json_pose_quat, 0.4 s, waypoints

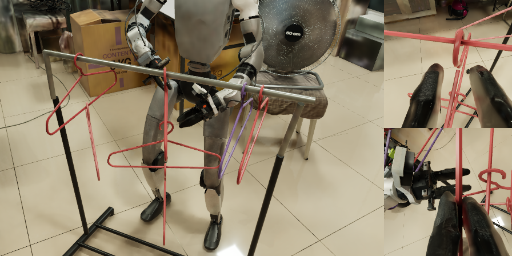R 300 9 830, 44 78 -45, 53 -63 -57, 6. L 345 87 749, 64 -65 -41, -73 -68 -6, 26. Camera 1146 467 1317, -77 -33 -55, -42 91 5
{"right": {"position": [0.300, 0.009, 0.830], "rotation": [0.403, -0.837, -0.152, -0.336], "gripper": 0.006}, "left": {"position": [0.345, 0.087, 0.749], "rotation": [0.196, 0.763, -0.350, 0.507], "gripper": 0.026}}

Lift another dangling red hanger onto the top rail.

{"right": {"position": [0.303, 0.007, 0.831], "rotation": [0.401, -0.838, -0.150, -0.338], "gripper": 0.000}, "left": {"position": [0.345, 0.087, 0.750], "rotation": [0.195, 0.762, -0.351, 0.508], "gripper": 0.027}}
